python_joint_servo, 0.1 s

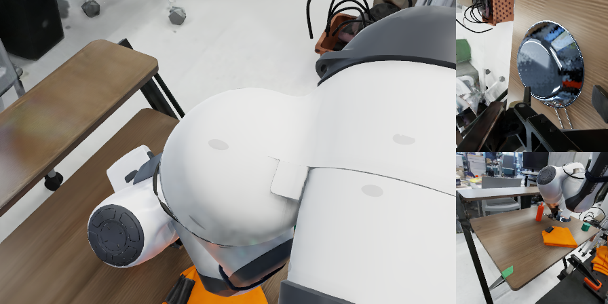R joints 40 57 -42 -110 -47 158 40, 636 -119 51, 26 -72 -64, -21 61 -77, 66. Camera 218 393 813, 40 -58 -71, -82 -57 0
arm.servo_j([0.692, 0.991, -0.734, -1.928, -0.819, 2.754, 0.696])
arm.gripper.move(0.066)

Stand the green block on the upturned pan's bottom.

arm.servo_j([0.395, 0.594, -0.532, -2.148, -0.640, 2.798, 0.262])
